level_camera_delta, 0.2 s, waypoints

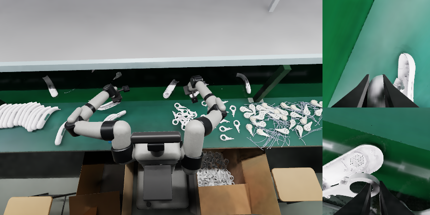R 209 1143 734, 13 94 31, -96 20 -21, 11. L -331 1087 629, 10 99 6, 47 1 -88, 17. Camera 1194, -2 89 46, 100 2 0

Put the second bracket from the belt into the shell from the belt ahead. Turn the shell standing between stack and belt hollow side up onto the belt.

R499504500500500501489 L499500499499499501483
